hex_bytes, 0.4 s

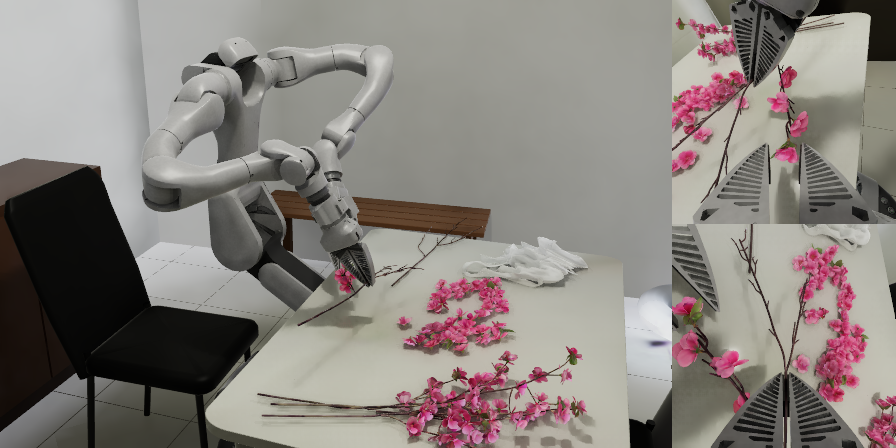R 82 721 1571, 49 87 -2, 78 -45 -43, 5. L 30 742 1703, 18 74 -65, -98 21 -2, 39. Camera 831, 0 34 94, 100 0 0

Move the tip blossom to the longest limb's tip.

800800800800800800F817FD8038097E7802802CDE
